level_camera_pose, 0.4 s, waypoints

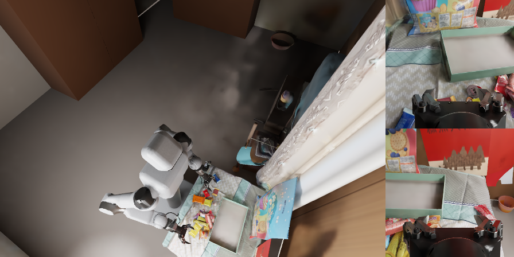R 5 1696 148, 77 57 -29, -35 -1 -94, 88. L 176 1708 513, 53 73 -42, -56 -8 -83, 79. Camera 1858, 0 84 54, 100 0 0
R501924287577557471465499406088 L544927378553573458444492417079

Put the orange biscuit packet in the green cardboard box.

L522936366521594473463482409079
